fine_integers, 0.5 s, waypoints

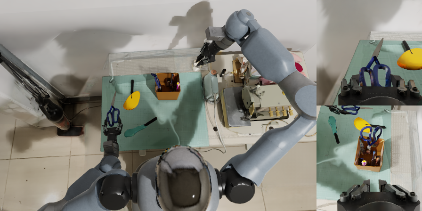R 530 -148 299, -2 37 -93, 100 7 0, 18. L 368 305 12, 93 4 -37, 4 -100 0, 65. Camera 37 49 1267, 29 0 -96, -5 -100 -1
53017,-14763,29900,-19333,-20810,-3792,1833,36801,30512,1168,-25799,-550,-17440,6479

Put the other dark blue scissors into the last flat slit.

53019,-14773,29889,-19334,-20809,-3786,1904,36882,30597,1499,-25797,-553,-17461,2328
